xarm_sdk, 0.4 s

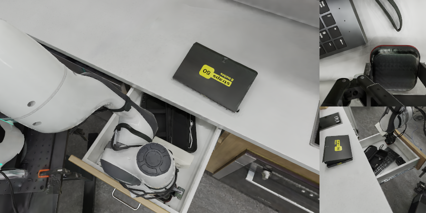R 570 -182 -108, 7 -8 -99, 84 -53 10, 68. Camera 557 -244 658, 2 44 -90, 100 -6 -1
arm.set_servo_cartesian([569.6, -181.8, -108.0, 174.2, 2.1, 57.5])
arm.set_gripper_position(712)

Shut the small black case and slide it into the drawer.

arm.set_servo_cartesian([580.9, -180.7, -117.8, 172.9, 0.2, 57.9])
arm.set_gripper_position(299)
